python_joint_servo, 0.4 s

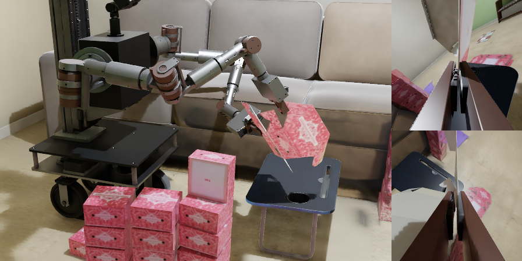R joints -5 75 41 -55 51 85 4, 696 -123 638, 51 24 -83, 57 -81 12, 4. L joints 6 61 46 -100 40 62 -108, 568 99 465, 79 -60 -13, -56 -63 -54, 3. Camera 944 -1739 1142, -32 88 -34, 94 34 0
right.servo_j([-0.087, 1.312, 0.721, -0.965, 0.895, 1.480, 0.072])
right.gripper.move(0.004)
left.servo_j([0.106, 1.062, 0.800, -1.746, 0.696, 1.086, -1.889])
left.gripper.move(0.003)

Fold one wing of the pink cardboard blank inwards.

right.servo_j([-0.085, 1.312, 0.700, -0.986, 0.908, 1.475, -0.034])
right.gripper.move(0.002)
left.servo_j([0.096, 1.065, 0.800, -1.750, 0.685, 1.066, -1.879])
left.gripper.move(0.000)
